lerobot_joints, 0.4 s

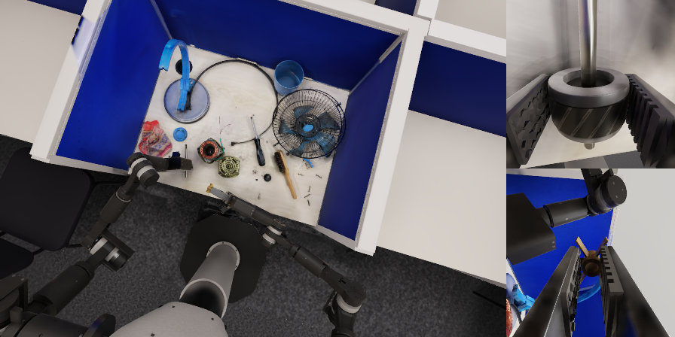R joints 126 -80 -1 69 32 46 98, 413 75 195, 19 92 35, -7 -34 94, 13. L joints 64 94 -66 -86 -22 97 -48, 467 235 28, 11 -33 -94, 30 -89 35, 44. Camera 435 -57 1228, 9 2 -100, 28 -96 0
{"right_j1.pos": 126.1, "right_j2.pos": -80.4, "right_j3.pos": -1.1, "right_j4.pos": 69.0, "right_j5.pos": 32.0, "right_j6.pos": 45.7, "right_j7.pos": 97.9, "right_grip.pos": 16, "left_j1.pos": 63.9, "left_j2.pos": 94.3, "left_j3.pos": -66.3, "left_j4.pos": -86.2, "left_j5.pos": -21.7, "left_j6.pos": 97.1, "left_j7.pos": -48.2, "left_grip.pos": 55}

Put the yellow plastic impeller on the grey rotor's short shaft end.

{"right_j1.pos": 125.8, "right_j2.pos": -80.3, "right_j3.pos": -1.2, "right_j4.pos": 69.1, "right_j5.pos": 32.1, "right_j6.pos": 45.8, "right_j7.pos": 97.9, "right_grip.pos": 0, "left_j1.pos": 64.5, "left_j2.pos": 94.4, "left_j3.pos": -66.3, "left_j4.pos": -87.1, "left_j5.pos": -20.9, "left_j6.pos": 96.8, "left_j7.pos": -49.0, "left_grip.pos": 68}
